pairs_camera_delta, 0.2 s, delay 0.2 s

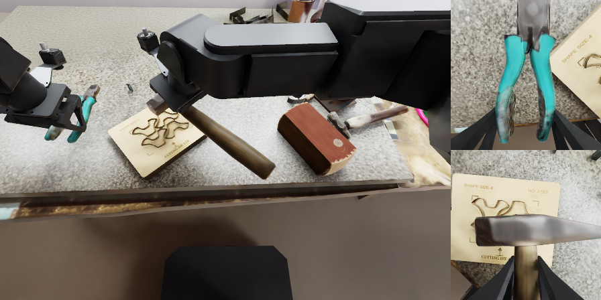R -96 -98 428, -29 25 92, 67 -64 38, 25. L -324 -51 409, -3 41 91, 100 9 -1, 59. Base. Camera 431, 2 -50 -86

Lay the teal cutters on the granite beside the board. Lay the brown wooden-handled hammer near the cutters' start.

R: position x=-63 y=+6 z=+24 rotation rx=-2.0 ry=-0.1 rz=-3.7 grip=-10 | L: position x=-8 y=+22 z=+21 rotation rx=+0.2 ry=-0.9 rz=-2.8 grip=-11 | base forward=+0 left=+0 turn_left=+0.3
